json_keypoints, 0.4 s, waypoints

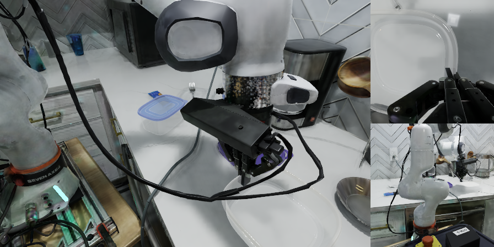R 302 -480 78, -2 -14 -99, 10 99 -14, 4. Camera 39 -600 398, 55 61 -57, 74 -67 -2
{"arm": {"points": [304.2, -464.0, 196.7, 300.4, -491.9, 79.4, 302.8, -468.4, 76.2]}}

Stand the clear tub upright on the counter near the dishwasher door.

{"arm": {"points": [286.3, -377.6, 196.7, 280.5, -405.1, 79.6, 284.6, -385.7, 76.5]}}
